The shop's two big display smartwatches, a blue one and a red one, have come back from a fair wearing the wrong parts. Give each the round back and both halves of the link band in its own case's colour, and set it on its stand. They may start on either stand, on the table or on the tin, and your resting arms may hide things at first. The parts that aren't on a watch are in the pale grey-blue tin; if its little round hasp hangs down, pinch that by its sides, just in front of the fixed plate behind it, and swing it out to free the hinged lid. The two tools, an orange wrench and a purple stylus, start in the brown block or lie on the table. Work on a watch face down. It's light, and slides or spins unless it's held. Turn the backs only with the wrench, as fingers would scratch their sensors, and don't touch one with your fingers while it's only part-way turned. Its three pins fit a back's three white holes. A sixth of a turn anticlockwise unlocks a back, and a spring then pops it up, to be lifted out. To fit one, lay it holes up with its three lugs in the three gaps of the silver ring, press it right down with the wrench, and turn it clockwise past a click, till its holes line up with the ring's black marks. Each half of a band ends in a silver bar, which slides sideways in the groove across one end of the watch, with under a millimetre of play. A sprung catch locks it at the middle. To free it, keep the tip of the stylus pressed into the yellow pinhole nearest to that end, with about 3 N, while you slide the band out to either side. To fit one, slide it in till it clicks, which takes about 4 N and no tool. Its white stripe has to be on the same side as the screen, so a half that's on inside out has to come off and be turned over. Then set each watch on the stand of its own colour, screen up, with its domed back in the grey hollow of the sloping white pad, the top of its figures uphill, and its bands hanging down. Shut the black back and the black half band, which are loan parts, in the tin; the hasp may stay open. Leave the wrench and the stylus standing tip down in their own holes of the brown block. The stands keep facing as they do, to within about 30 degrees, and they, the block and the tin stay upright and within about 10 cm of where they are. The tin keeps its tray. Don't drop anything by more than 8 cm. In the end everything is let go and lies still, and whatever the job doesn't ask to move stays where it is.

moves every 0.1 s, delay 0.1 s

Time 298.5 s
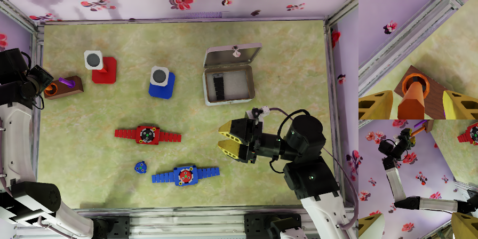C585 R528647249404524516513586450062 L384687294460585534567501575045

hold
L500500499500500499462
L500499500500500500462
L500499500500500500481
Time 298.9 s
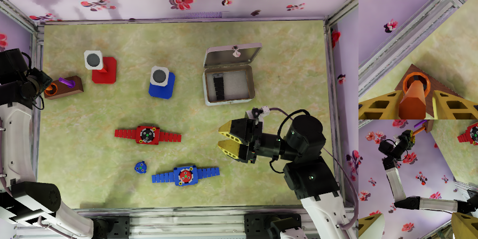C585 R528647249404524516513586450062 L384687294460585533567502575022

L501499501500501500490
L500499500500500500490
L500499500500500500490
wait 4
L500494499502500500490
L500489498
L501483498503500500490
L502478497504501501490
L503473496505501501490
L503468495506501501490
L502469496506501501490
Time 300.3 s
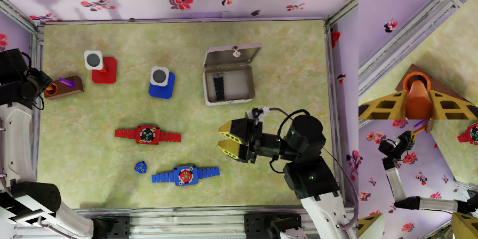C585 R528647249404524516513586450062 L384687294460586533567502575017

L502470498507501501490
L502473499507501501490
L502476500506501501490
L502476500506501501490
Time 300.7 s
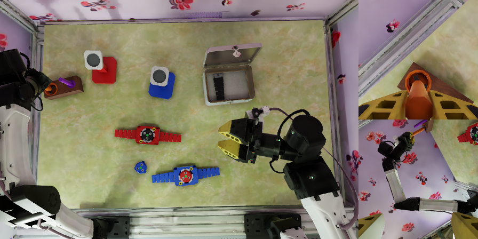C585 R528647249404524516513586450062 L384685293460586533567502575017

L502476501506501501490
L502478501506501501490
L502484501505501501490
L501494502
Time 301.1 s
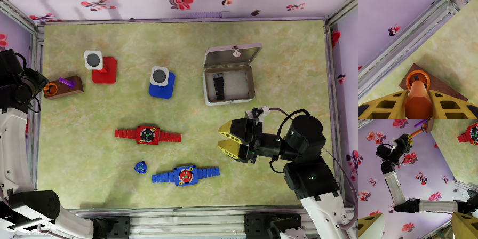C585 R528647249404524516513586450062 L385680292459584537567500575017

L500501504
L499503505
L500503505
L500503505
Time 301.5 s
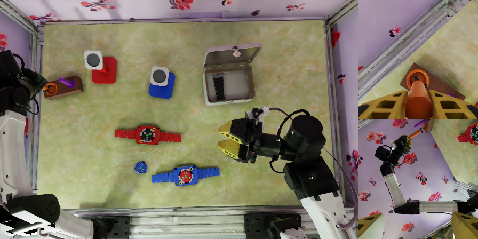C585 R528647249404524516513586450062 L385678292459583538567499574017

L499503504
L499503502
L499503501
L500504501
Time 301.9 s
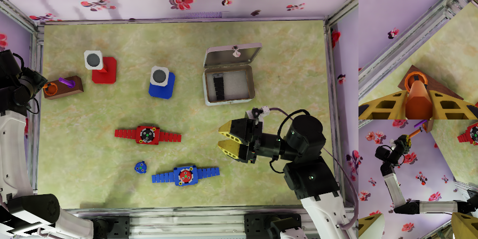C585 R528647249404524516513586450062 L385678293459583539567498574017

L500504500
L500504500
R493507500507496498493 L512502499498508500490
R487513500514493496493 L524499499498516500490
R483520500521490494500 L534498492499522501490
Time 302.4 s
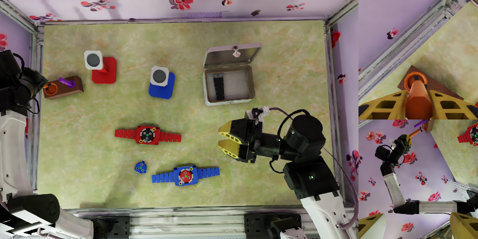C585 R528648250404524515514586452057 L386680293460583539569499572017

R481524500525488493500 L541489487502526501490
R482525500527488493500 L542479485505528502490
R483526501528489493500 L542480486505529501490
R483526501529489493500 L539481489505528502490
